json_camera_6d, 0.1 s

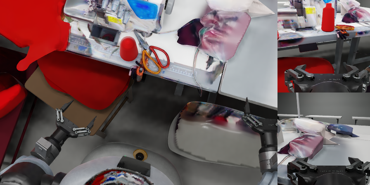R 409 17 1073, 3 -90 44, 100 3 -2, 103. L -196 57 1188, 51 -65 57, 83 55 -11, 103. Camera 1173, 0 -19 -98
{"right": {"position": [0.409, 0.017, 1.073], "rotation": [-0.004, -0.441, -0.897, 1.000, 0.026, -0.017], "gripper": 0.103}, "left": {"position": [-0.196, 0.057, 1.188], "rotation": [0.241, -0.527, -0.815, 0.827, 0.550, -0.111], "gripper": 0.103}}

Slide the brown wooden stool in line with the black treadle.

{"right": {"position": [0.409, 0.017, 1.073], "rotation": [-0.004, -0.441, -0.897, 1.000, 0.026, -0.017], "gripper": 0.103}, "left": {"position": [-0.230, 0.096, 1.228], "rotation": [0.262, -0.533, -0.805, 0.821, 0.562, -0.105], "gripper": 0.103}}
